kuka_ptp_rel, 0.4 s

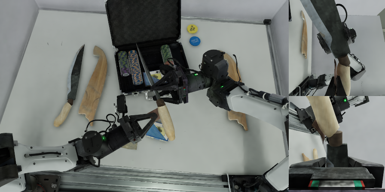R joints 34 104 59 32 -71 101, 264 -31 232, -27 96 -7, 36 17 92, 41. L joints -69 98 34 70 -9 -89, 186 -18 226, 49 -87 10, -6 8 99, 4. Camera -5 7 851, 38 0 -92, 1 -100 0

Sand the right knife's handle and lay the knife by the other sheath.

R: GRIP(27.0)
L: PTP_REL {A1 -0.14, A2 -0.10, A3 0.24, A4 -1.54, A5 15.38, A6 0.00}
L: GRIP(0.0)
